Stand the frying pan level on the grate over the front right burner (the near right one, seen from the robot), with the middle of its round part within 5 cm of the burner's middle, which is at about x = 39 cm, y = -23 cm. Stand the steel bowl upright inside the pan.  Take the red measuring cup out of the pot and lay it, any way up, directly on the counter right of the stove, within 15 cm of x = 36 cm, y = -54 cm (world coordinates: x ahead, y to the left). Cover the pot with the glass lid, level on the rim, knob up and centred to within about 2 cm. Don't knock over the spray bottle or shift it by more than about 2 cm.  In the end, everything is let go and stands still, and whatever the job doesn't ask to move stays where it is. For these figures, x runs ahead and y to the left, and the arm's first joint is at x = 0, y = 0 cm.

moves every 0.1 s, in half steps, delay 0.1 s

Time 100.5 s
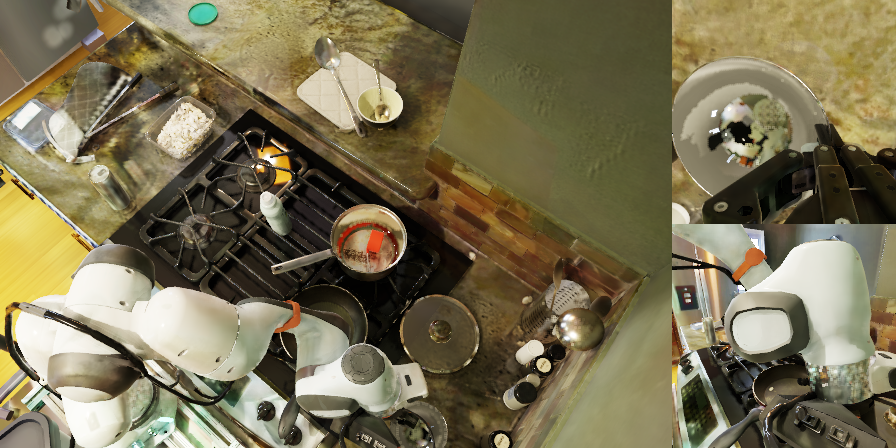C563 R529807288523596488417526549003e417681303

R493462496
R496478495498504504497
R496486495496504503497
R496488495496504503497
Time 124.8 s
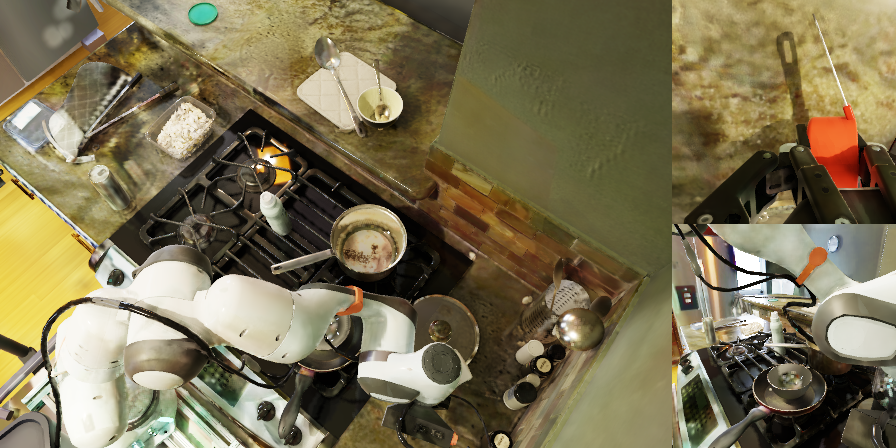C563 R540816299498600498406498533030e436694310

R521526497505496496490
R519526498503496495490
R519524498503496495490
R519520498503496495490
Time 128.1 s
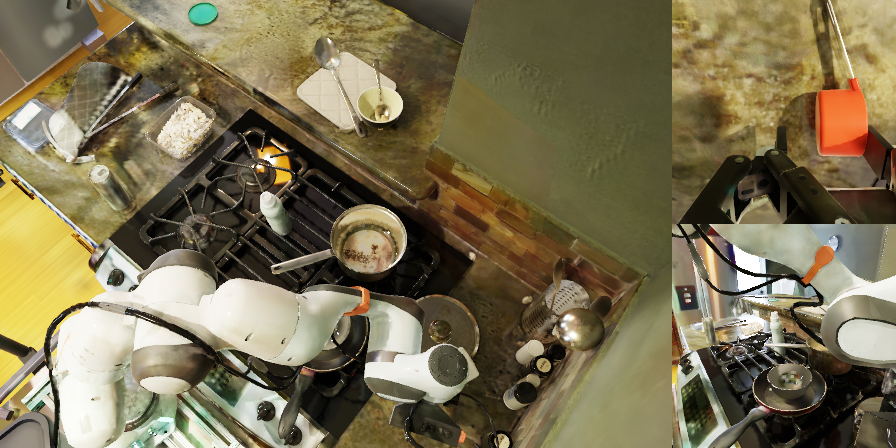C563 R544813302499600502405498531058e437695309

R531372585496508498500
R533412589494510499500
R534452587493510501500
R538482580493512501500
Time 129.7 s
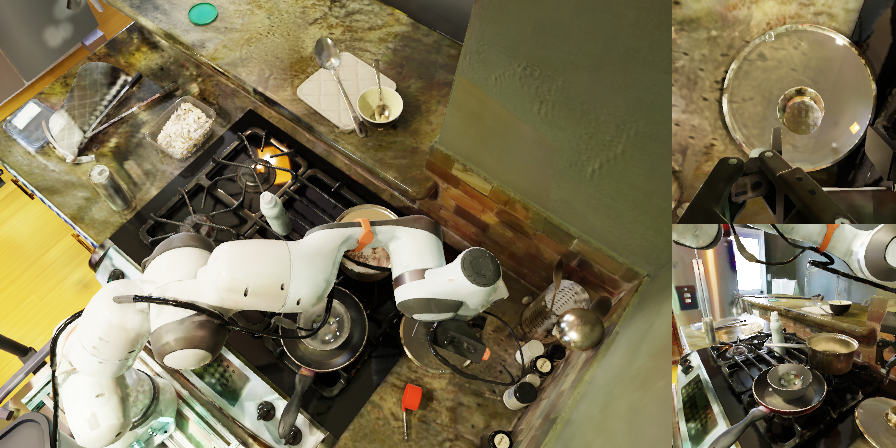C563 R556792336499600502408498540064e440700318

R516510517
R514510512
R512510506
R510508503
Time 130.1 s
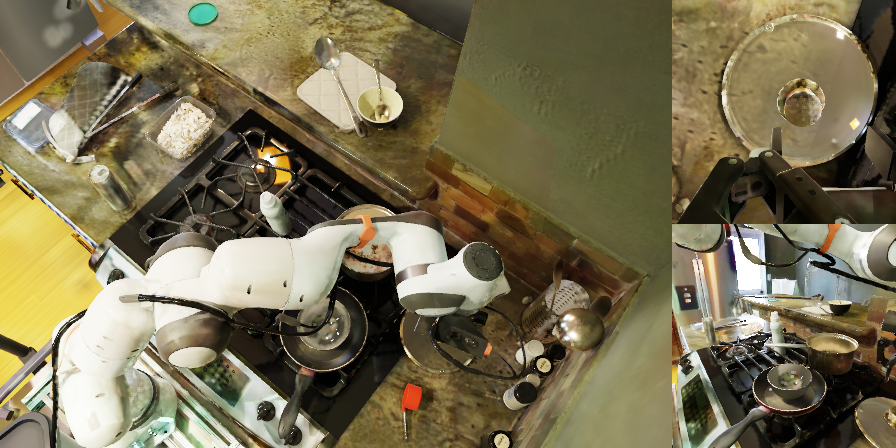C563 R557792338499600501408498540064e441701319

R511508501
R509508500
R509508500
R507506499
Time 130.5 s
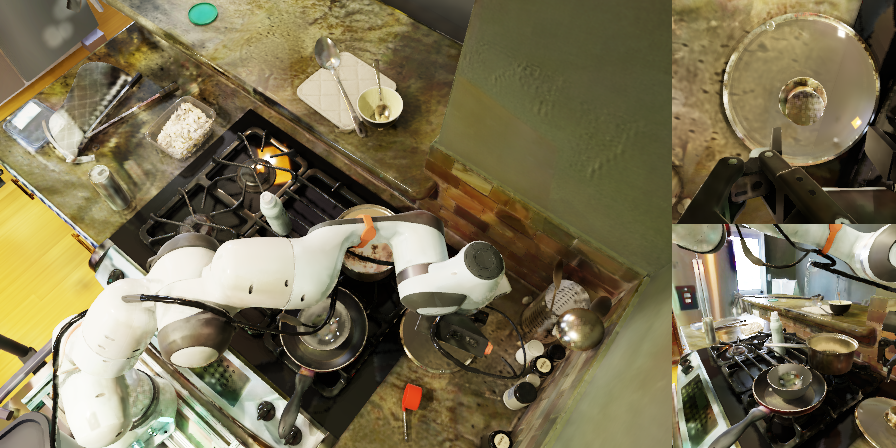C563 R558792338499600501409499541064e441702319

R504504500
hold
hold
R499496497
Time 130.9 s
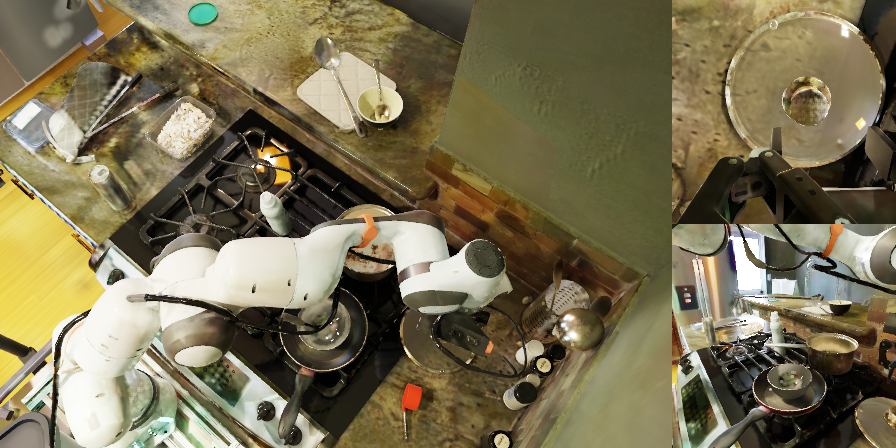C563 R558793338499600500409499541064e442703320

R497498496
R496498498
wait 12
R497524501
R500550500
R502578501
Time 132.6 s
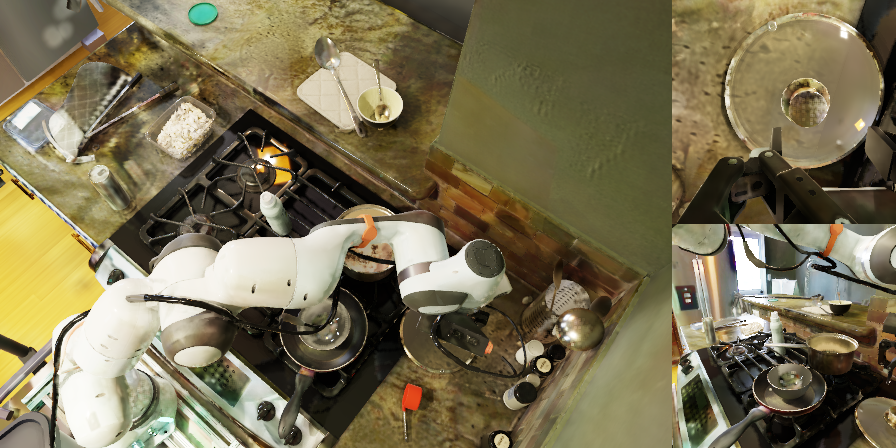C563 R558794338499600500409499541064e442703320

R511596501
R515582501
R519576503
R521568504503500495500
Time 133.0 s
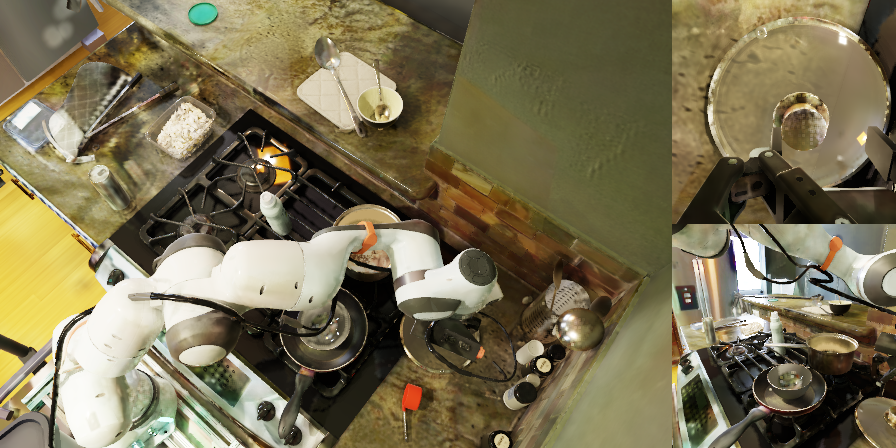C563 R556804338497600499409498542064e443705320

R522556505504500493500
R522550505504500493500
R522538505503500495500
R521532506505500496500
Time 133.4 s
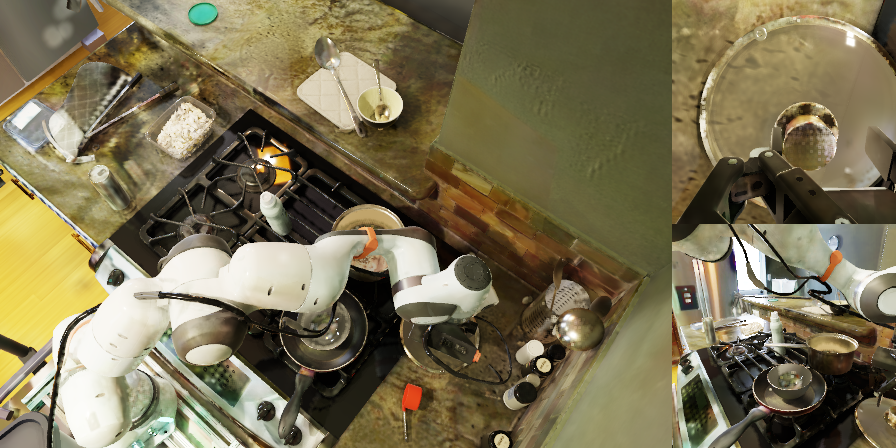C563 R556811338497600498409498542064e444707321

R521524506505500496500
R522522505505500494500
R522518505505500494500
R521516506505500494500
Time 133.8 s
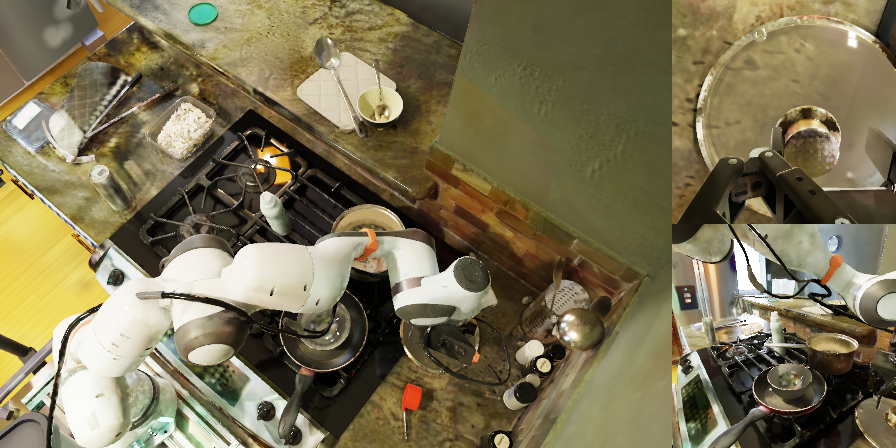C563 R556813337497600498409498542064e445707321

R521516506505500496500
R521514508505500496500
R521514508505500496460
R520514506505500496460
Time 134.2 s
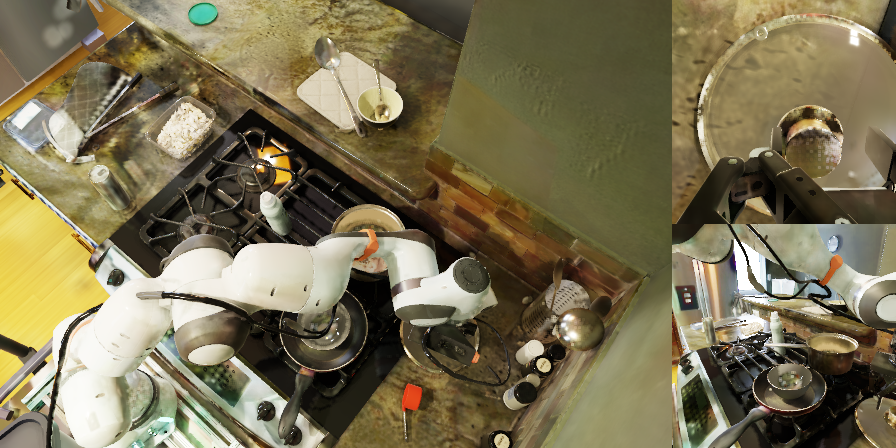C563 R556814338498600499409499542063e445707321

R514510503502498496460
R512506499501498498460
R506500501500498500460
R504500502500500500460
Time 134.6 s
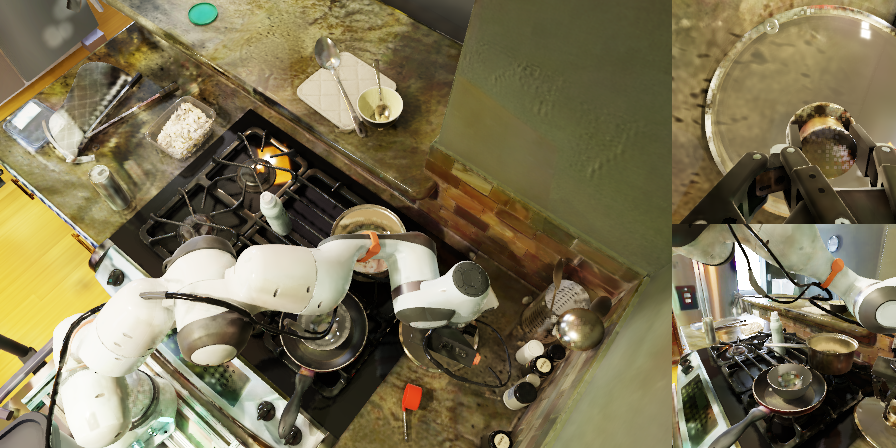C563 R558815338500600500409500542040e446708321

R502500501500500500460
R501500498499500502460
R501500498
hold
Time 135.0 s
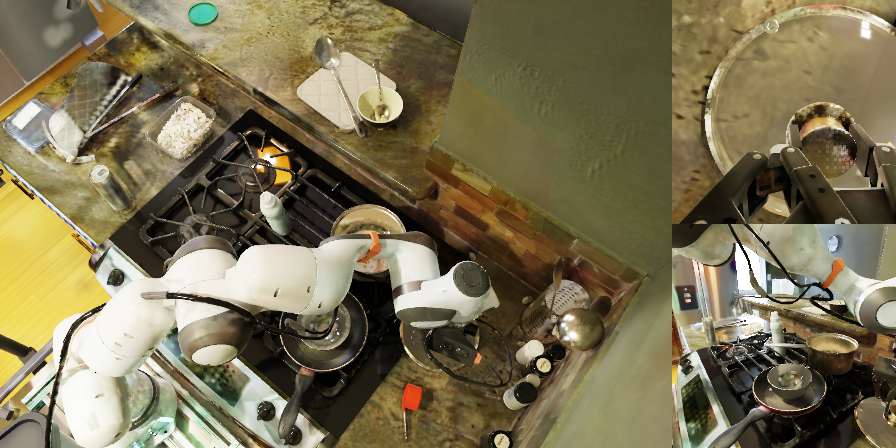C563 R558815338500600501409500542040e446709321

hold
R496500498
R505478489
R516456481
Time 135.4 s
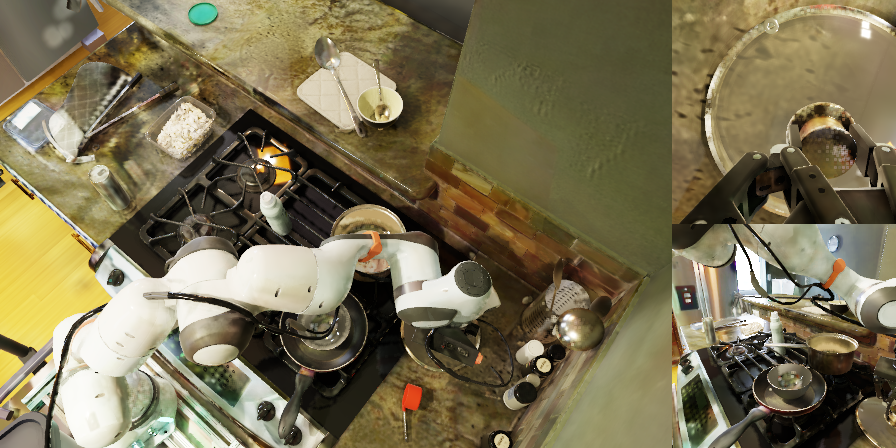C563 R559815338500600501409500542040e446709321

R516424481
R515396488
R510392494
R503396499
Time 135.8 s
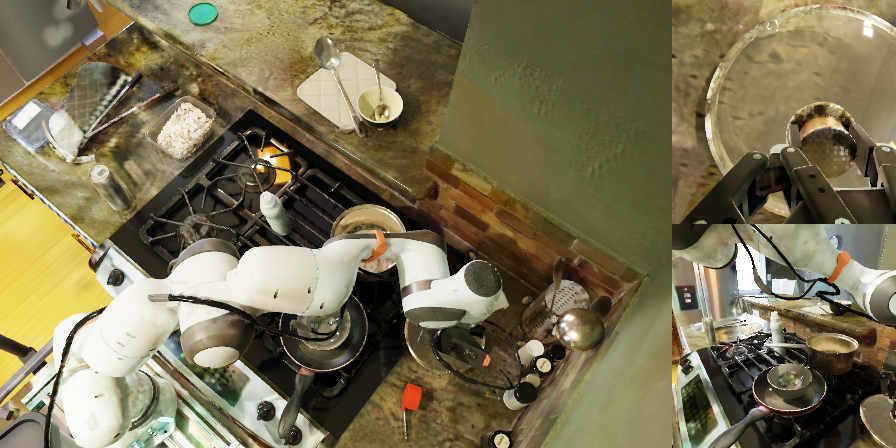C563 R561809336499600500409499542040e447710321

R496422500
R492446498
R489464495
R490472493
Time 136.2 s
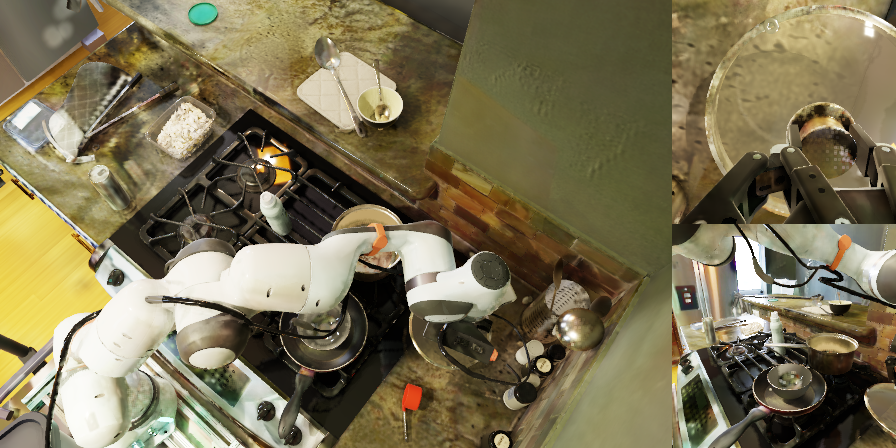C563 R562801337499600501409499541040e446708320

R490476493
R492480494
R492486494
R493496496
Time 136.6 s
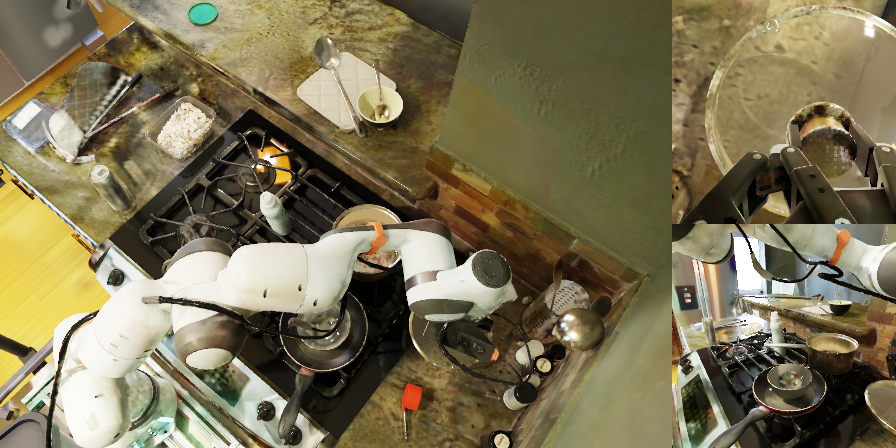C563 R562798336499600501409499541040e445707319

R494502499
R495506502
R498506504
R502504505
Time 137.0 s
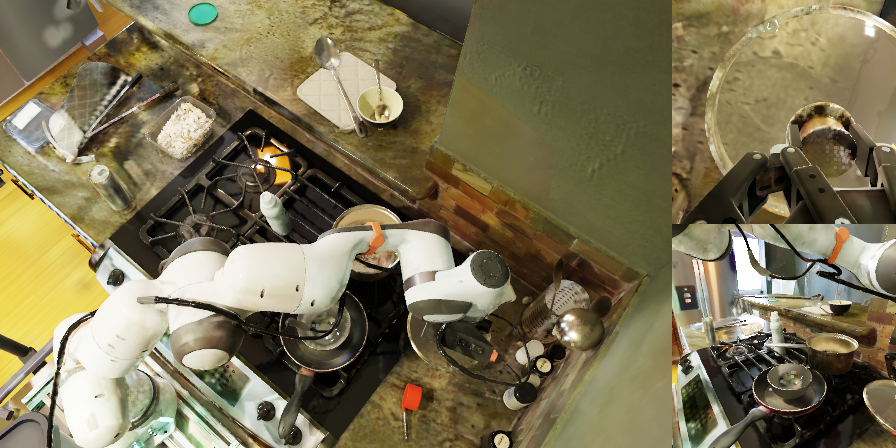C563 R561798335499600500409499541040e445706319

R505500503
R506498501
R507498499
R507498499
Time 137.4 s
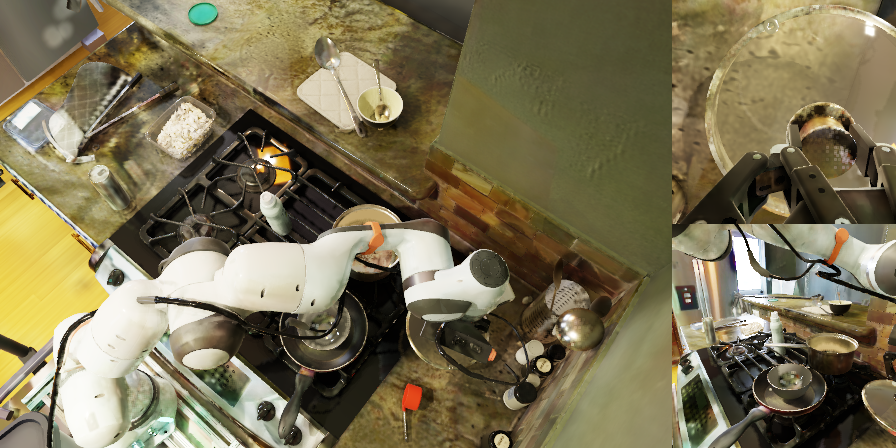C563 R560798336498600500409498541040e445706319

R506500501
R504500500
hold
hold
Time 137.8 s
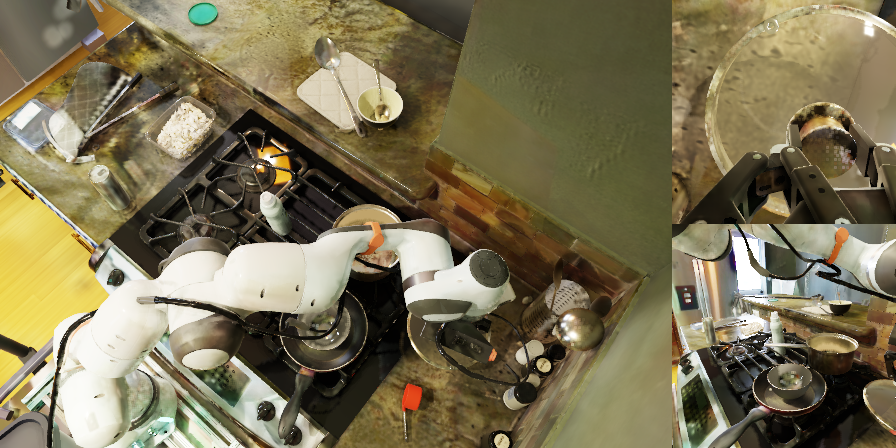C563 R561798336499600500409499542040e444706319

hold
R499472502
R498444504
R494400508
R487366512
R468352528
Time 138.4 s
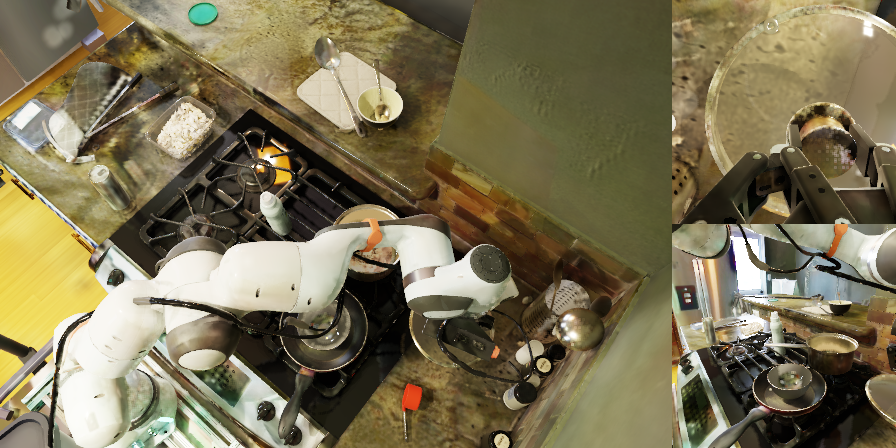C563 R561790336501600500409501542040e443704319

R453354544
R439396559498502504490
R429436569
R424470574497504505490
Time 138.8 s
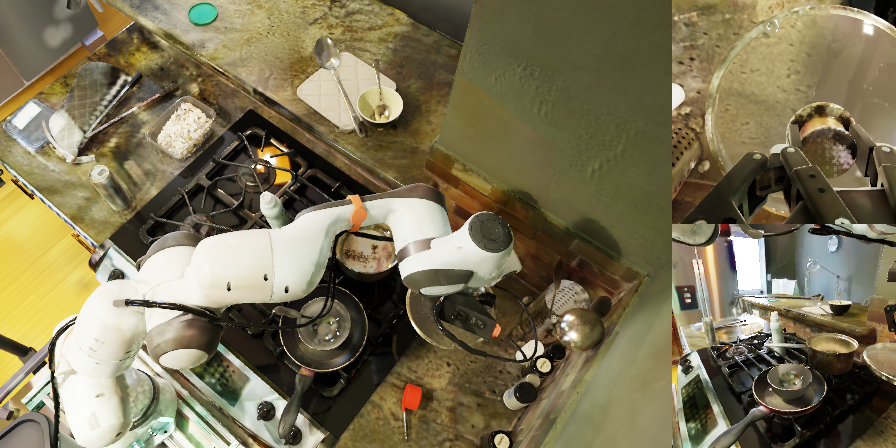C563 R557769342502600501409501542040e437698318

R438496551497504505490
R435506548497504505490
R433506549498504504490
R428504558
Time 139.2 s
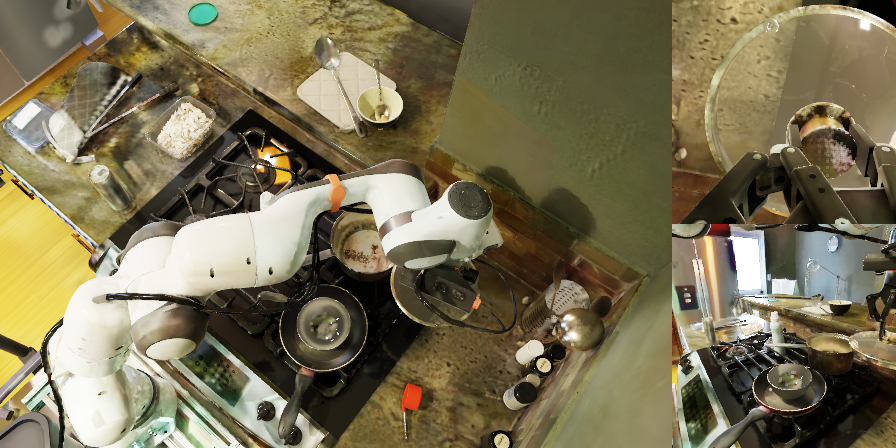C563 R548767352501600500410501544040e432694320

R442502547
R439500550500504500490
R438500551
R432500559500506500490
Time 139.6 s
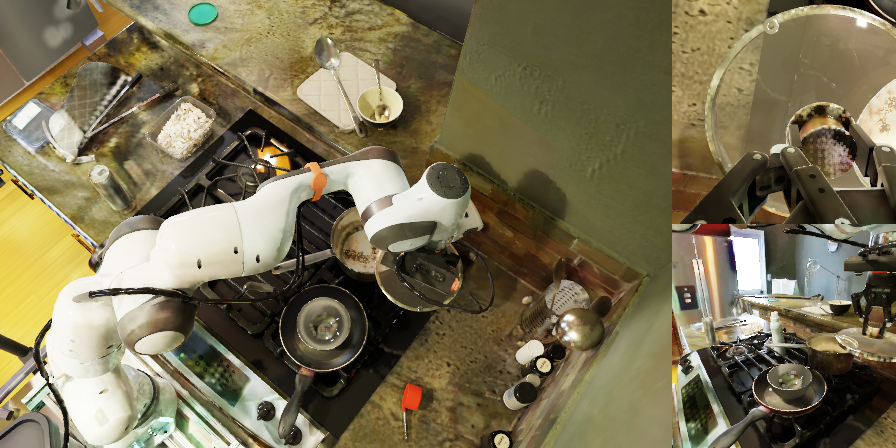C563 R540767361500600500411500545040e427690321

R445500546
R442500549
R441502551500504500490
R435502557
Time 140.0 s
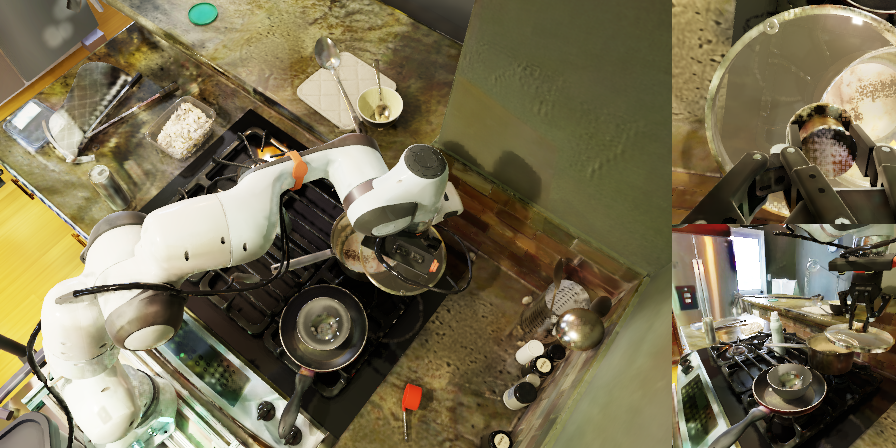C563 R532767369500600500412500547040e422687322

R448502545
R444504548500504500490
R443506550
R442510551500506500490
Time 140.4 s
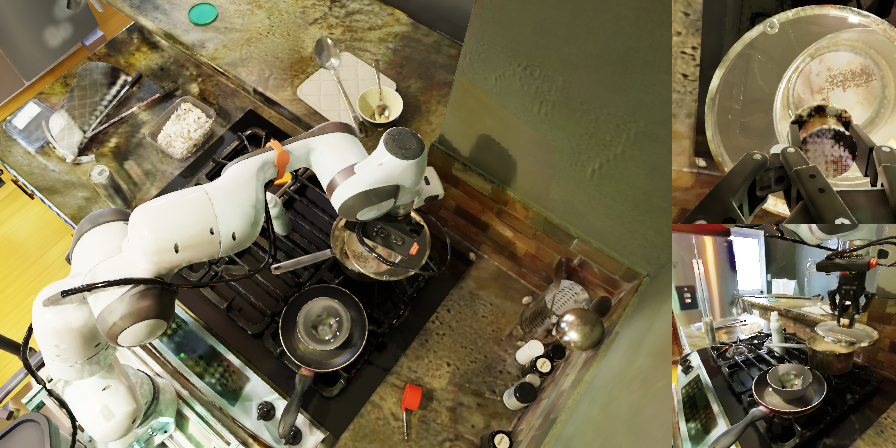C563 R524767378500600500412500548040e418686322

R456508538
R467522526
R478532513
R485538508
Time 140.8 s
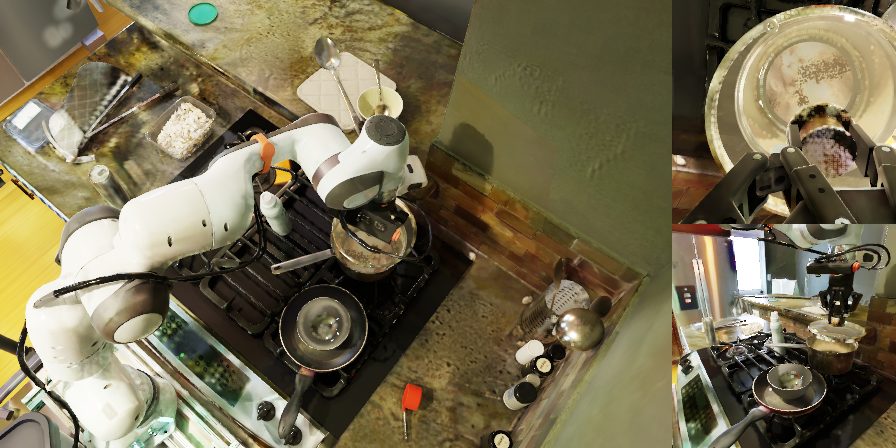C563 R517769385500600500413500550040e416685323

R486538506
R491526504
R494522504
R497518501
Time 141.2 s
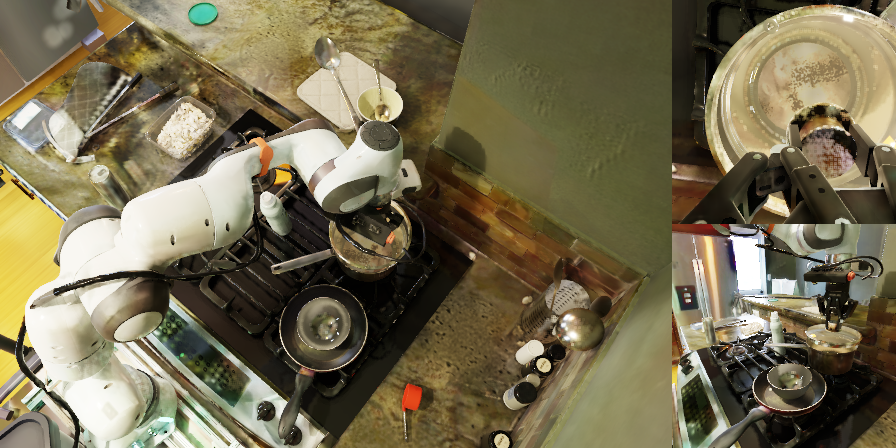C563 R515774386500600500413500550040e415685323

R500520500
R500522500
R500524500
R502524501
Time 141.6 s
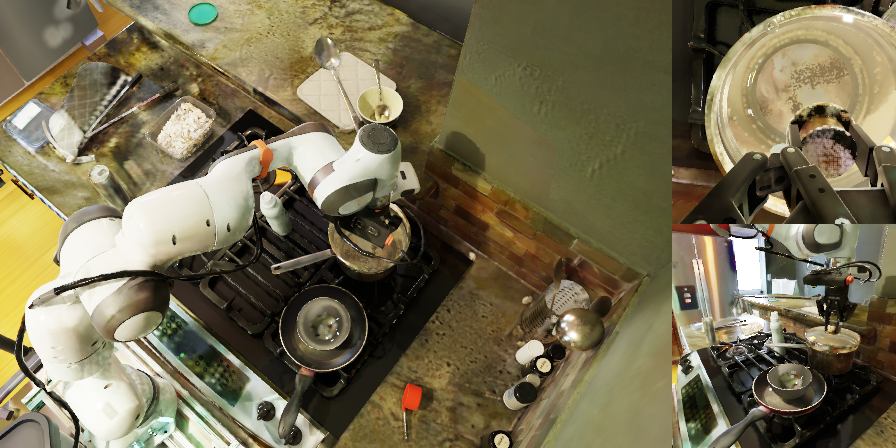C563 R515776386500600500413500550040e415685323

R502518501
R504514502
R503510504
R503510504
